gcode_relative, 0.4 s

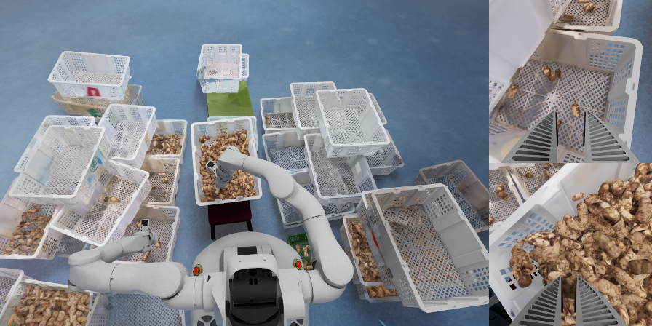R 572 130 425, 20 17 -96, 83 -55 8, 20. L 368 536 236, 35 22 -91, 16 -97 -17, 41. Camera -90 25 1659, 54 -2 -84, -5 -100 0

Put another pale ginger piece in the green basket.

T1 G91 G1 X0.9 Y-0.4 Z31.6 A0.0 B0.0 C0.0 S0.0
T2 G91 G1 X0.0 Y0.0 Z0.0 A0.0 B0.0 C0.0 S42.8
